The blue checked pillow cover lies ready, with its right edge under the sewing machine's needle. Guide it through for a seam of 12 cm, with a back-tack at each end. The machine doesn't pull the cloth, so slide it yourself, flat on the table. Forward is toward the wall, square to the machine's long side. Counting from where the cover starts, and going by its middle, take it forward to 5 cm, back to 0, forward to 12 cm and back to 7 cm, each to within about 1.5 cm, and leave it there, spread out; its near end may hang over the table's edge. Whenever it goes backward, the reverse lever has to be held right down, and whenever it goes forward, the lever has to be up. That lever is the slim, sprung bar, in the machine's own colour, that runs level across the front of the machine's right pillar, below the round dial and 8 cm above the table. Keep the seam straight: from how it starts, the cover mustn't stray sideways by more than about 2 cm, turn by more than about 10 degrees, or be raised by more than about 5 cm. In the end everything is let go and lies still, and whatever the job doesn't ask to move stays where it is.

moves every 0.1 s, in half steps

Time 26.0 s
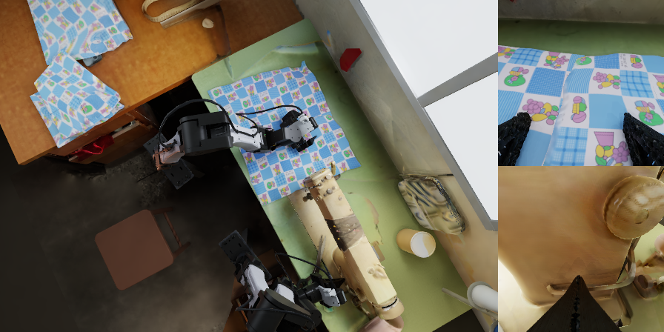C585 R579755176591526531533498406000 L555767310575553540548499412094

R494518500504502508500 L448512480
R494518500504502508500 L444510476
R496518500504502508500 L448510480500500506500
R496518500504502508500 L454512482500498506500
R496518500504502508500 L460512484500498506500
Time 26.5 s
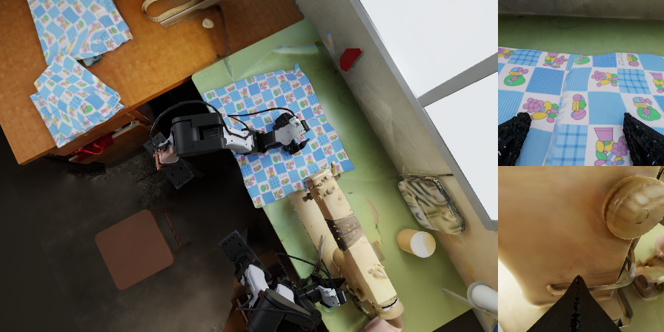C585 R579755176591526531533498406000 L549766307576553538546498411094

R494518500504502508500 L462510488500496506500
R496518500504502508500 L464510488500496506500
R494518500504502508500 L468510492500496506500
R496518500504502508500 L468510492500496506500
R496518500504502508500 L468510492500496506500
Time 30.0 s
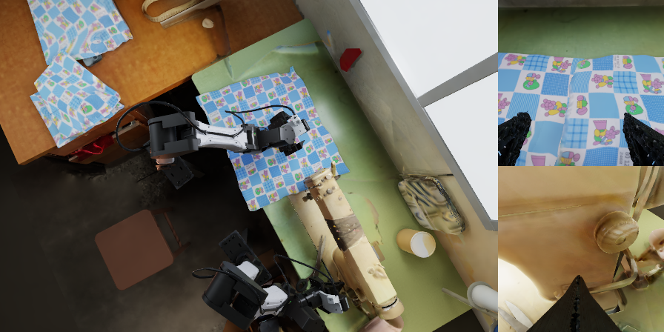C585 R576746176589534530530505405000 L543755304567565535545501411094

R508470500494494486500 L532434514508496472500
R506478502496496490500 L520466510508498482500
R502488502498496494500 L514480508506498488500
R502492502 L510486504504500492500
R502494500 L506494502
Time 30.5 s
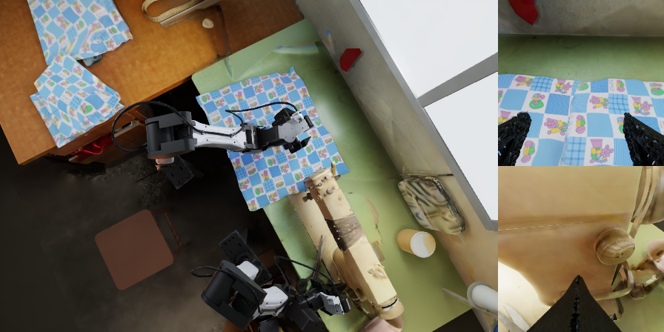C585 R577743176590530531532502405000 L546748306573557538546500411094

R502496498
hold
L498506500
L498506500
L498506498
L498506498
L498506498
L498506498
L498506498
R486492494500502500540 L488492494
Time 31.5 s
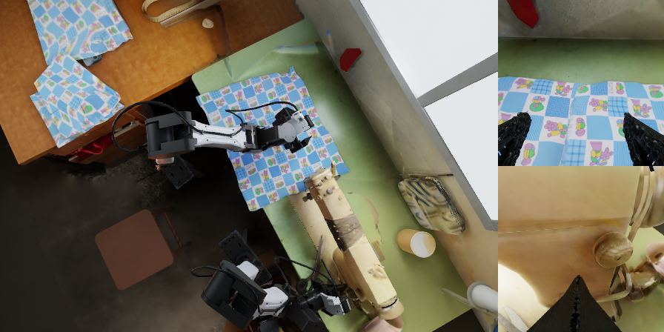C585 R577742175590529531532501405007 L547748306573556538546500411094

R470482488500502500540 L480478488
R458476488502500502540 L470468482
R456484498504496506540 L462462480
R462498508508494510540 L460474480
R466510512510494512528 L462494478498500508500
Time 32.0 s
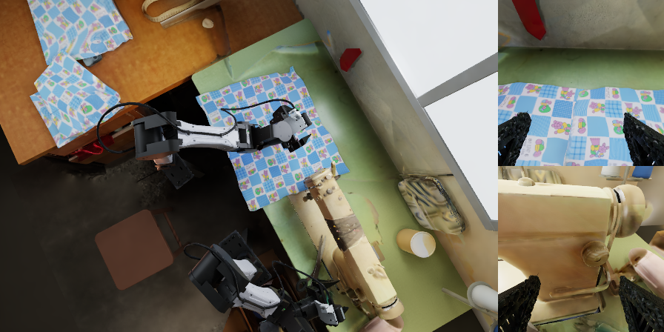C585 R572735171592527528530496405086 L544739305575553539547499411094

R466504512510494512512 L460498476498500510500
R464492510510496510500 L454492474498498510500
R472494512508496508500 L460494478498498508500
R480506516510494508500 L470500484496498506500
R488520518512494510500 L478516490496498506500
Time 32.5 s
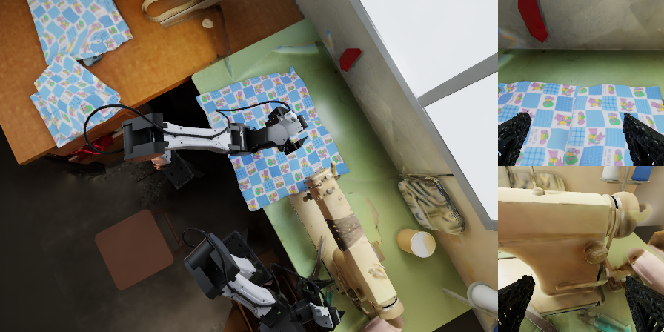C585 R567732171592527529531496405093 L540734303575553539546500411094

R492520512510496510500 L482524492496498508500
R494516510510498508500 L484522492496498508500
R494514508508498508500 L484518492496498506500
R496512508508498506500 L486514492496498506500
R498508504506498504500 L490508494
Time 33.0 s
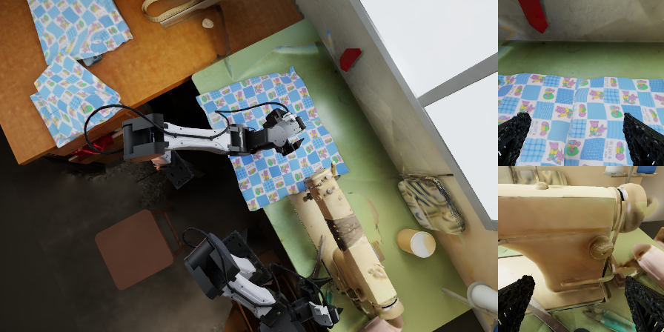C585 R567734172591529531532500405093 L538738302573557539547500412094

R500506502 L496498498
L500496500
hold
hold
hold
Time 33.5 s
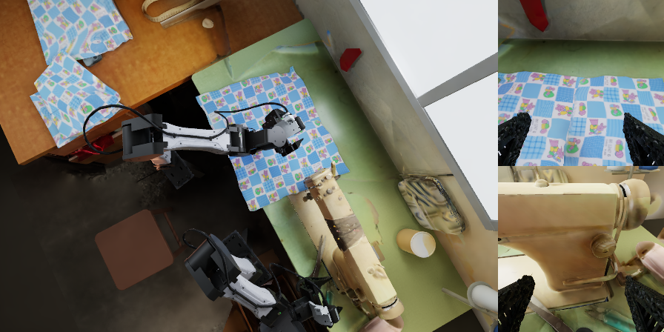C585 R567734172590529532532502405093 L538737302572557539547500412094

hold
hold
hold
hold
hold
